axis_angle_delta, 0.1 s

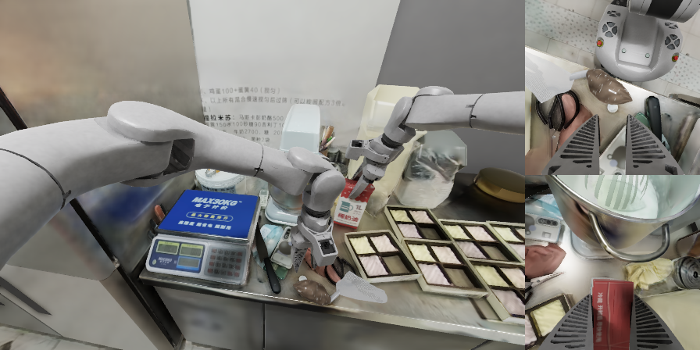R 667 -316 179, 28 11 -95, 92 -33 23, 65. L 418 -105 81, 0 0 -100, -19 98 0, 46. Base. Camera 55 24 685, 81 0 -59, 0 -100 0

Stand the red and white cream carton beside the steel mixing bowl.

right position: 0.2 0.2 0.0; rotation: -0.25 -0.97 0.06 0.5; gripper: 10.4
left position: 0.0 -0.2 -0.1; rotation: 0.02 -0.43 -0.90 0.4; gripper: 4.6
base: 0.0 0.0 0.0
